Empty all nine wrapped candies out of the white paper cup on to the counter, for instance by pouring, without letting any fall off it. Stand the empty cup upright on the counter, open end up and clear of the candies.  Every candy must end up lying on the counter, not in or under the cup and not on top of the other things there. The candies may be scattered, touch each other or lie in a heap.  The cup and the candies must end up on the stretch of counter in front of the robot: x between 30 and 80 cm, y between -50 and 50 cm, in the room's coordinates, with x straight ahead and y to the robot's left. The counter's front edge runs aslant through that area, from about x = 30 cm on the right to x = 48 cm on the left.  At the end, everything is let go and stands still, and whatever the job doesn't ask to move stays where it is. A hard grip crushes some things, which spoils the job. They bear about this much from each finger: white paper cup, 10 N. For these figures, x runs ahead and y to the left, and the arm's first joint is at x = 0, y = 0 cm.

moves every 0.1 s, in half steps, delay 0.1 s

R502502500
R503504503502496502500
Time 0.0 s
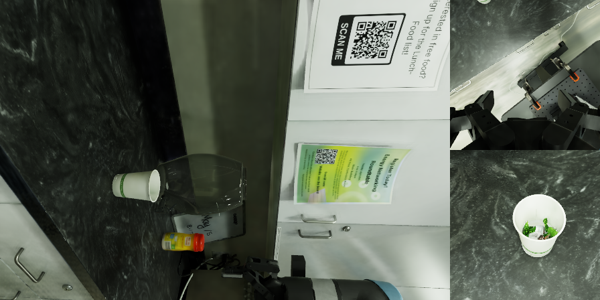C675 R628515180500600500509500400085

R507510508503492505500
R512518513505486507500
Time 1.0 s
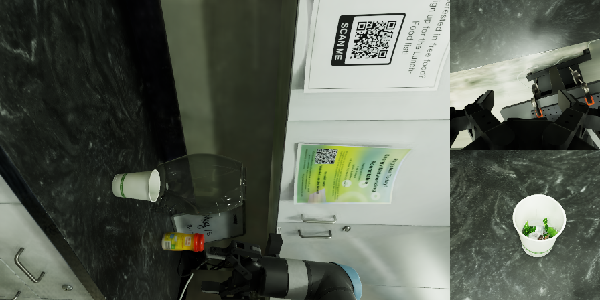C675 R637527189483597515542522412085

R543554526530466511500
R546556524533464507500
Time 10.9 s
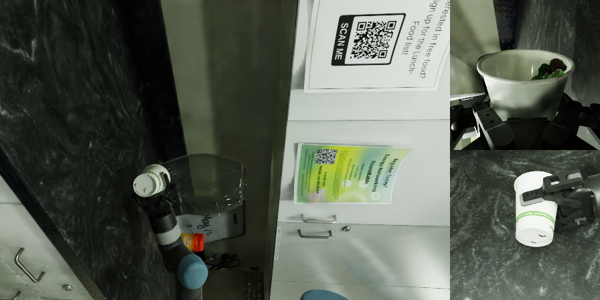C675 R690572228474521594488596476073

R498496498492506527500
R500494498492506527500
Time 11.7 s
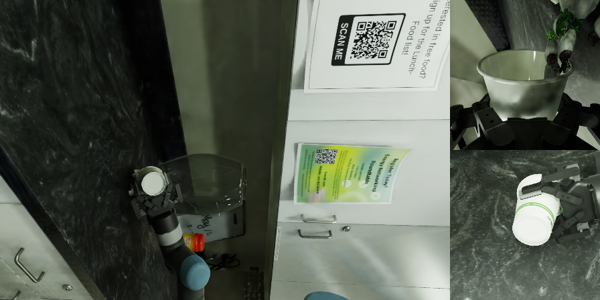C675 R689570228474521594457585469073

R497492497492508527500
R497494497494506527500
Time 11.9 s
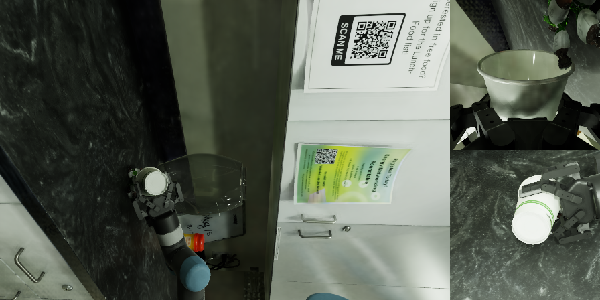C675 R689570228474521594449580468073

R497494495492506527500
R497494495492506529500
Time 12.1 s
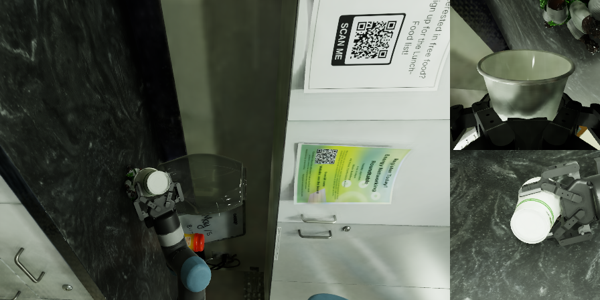C675 R688569228474521594440573467073

R499496496494504517500
R501498496498502508500
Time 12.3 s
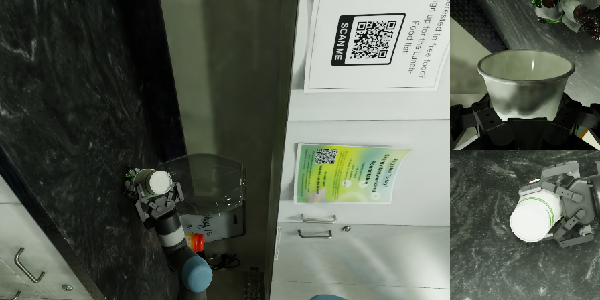C675 R688569228474521594436569467073

R503500497
R503500497
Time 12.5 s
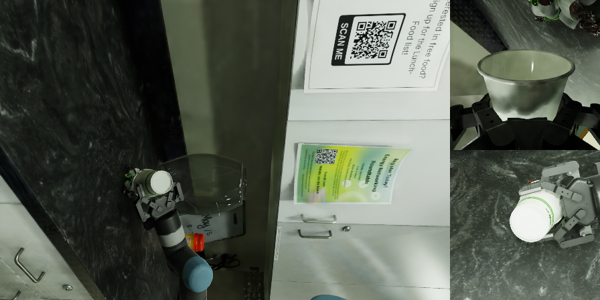C675 R687569228474521594435568466073

R505500497
R505500497
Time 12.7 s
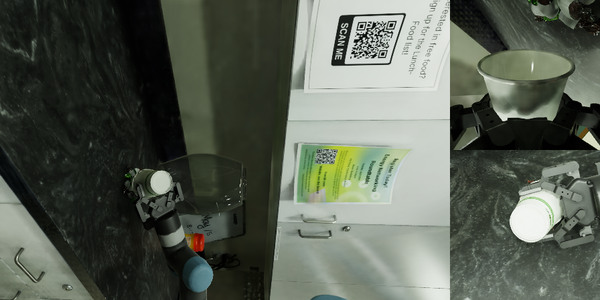C675 R688568228474521594434568467073

R503500497
hold
hold
R503500497
R503500497
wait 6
R500500500506496483500
R500500500510492463500
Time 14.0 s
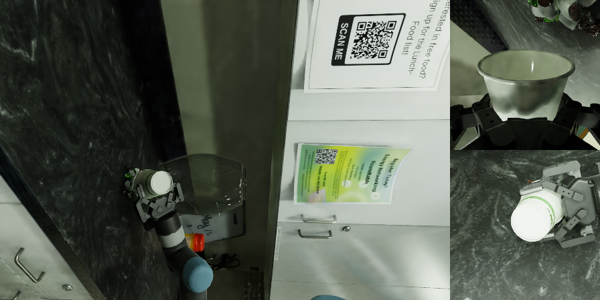C675 R688568227474521594436569467073

R500500500519486433500
R502500500522482417500
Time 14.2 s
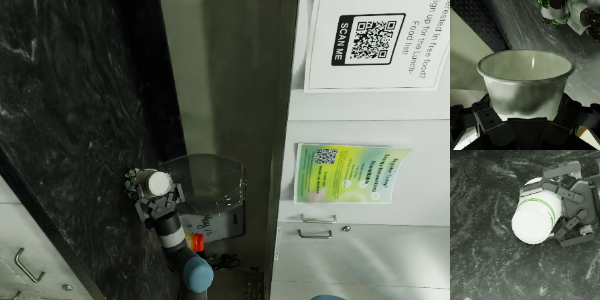C675 R688568227474521594450581468073

R500500500528478400500
R500500500529478396500
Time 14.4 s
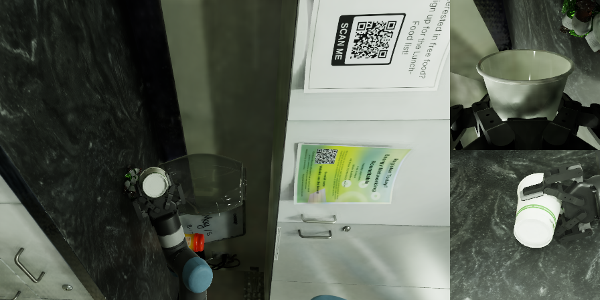C675 R688568227474521594479594474073

R500502500529478396500
R500500500526478401500
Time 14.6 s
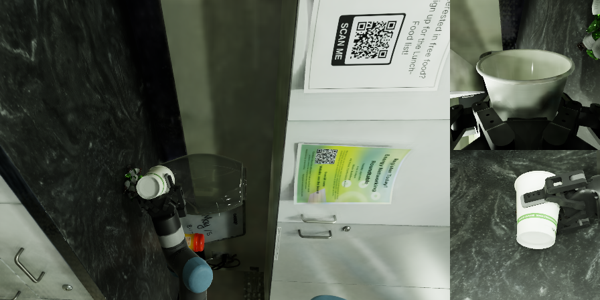C675 R688568227474520594505598480073

R500500500523480415500
R500502500520484427500
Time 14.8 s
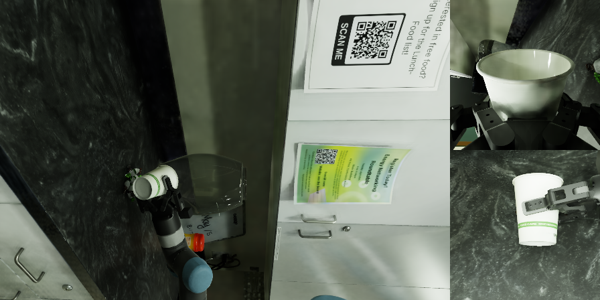C675 R688568227474521594535593489073

R490502498514488446500
R477506495511492459500
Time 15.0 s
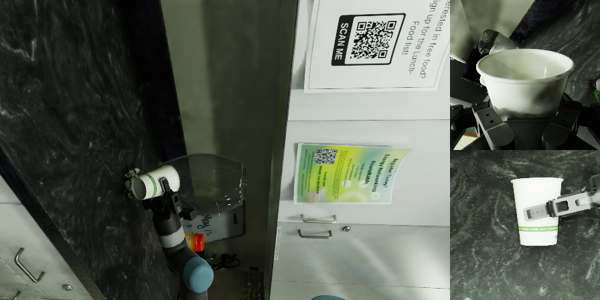C675 R687568227474520594559581499073

R471506492506494473500
R471506492508494471500
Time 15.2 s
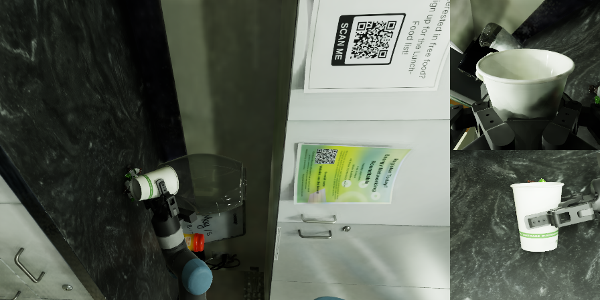C675 R685569227474521594564577501073

R471506492507492469500
R473506492508494471500
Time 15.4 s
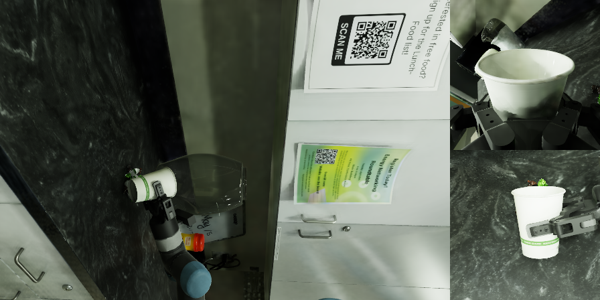C675 R683569226474521594570571504073

R473508492508494471500
R473508492509494469500
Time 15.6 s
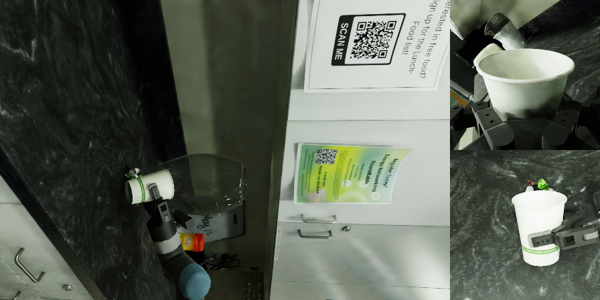C675 R680570225474521594576564507073

R477508493506494473500
R479508493506494473500
